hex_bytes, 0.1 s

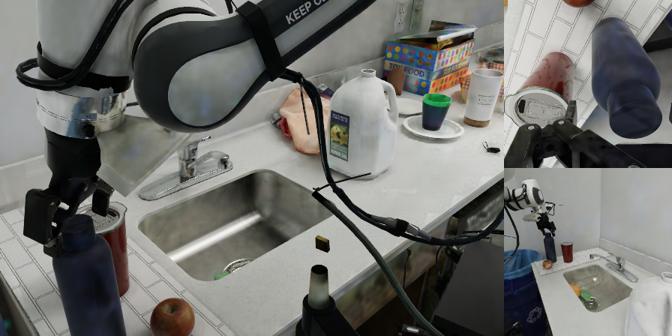R -221 347 470, -23 97 9, -34 1 -94, 88. Camera 550, 0 47 88, 100 0 0

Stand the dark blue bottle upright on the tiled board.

800800800800800800001
